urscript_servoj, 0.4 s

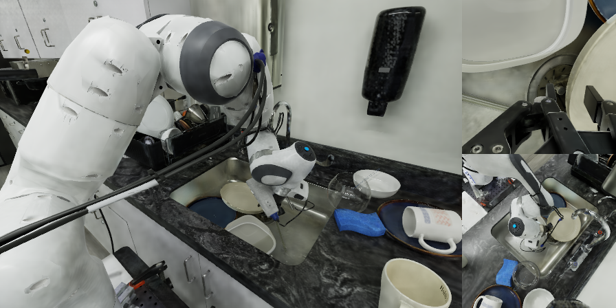R joints -21 37 16 -117 38 150 -25, 589 11 -82, 11 45 -89, 31 83 46, 36. Camera 4 -368 498, 66 60 -44, 66 -75 -5
servoj([-0.3698, 0.6510, 0.2790, -2.0419, 0.6690, 2.6228, -0.4329])
rq_move(152)

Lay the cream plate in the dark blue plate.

servoj([-0.3583, 0.7273, 0.3046, -2.0044, 0.7030, 2.6913, -0.4519])
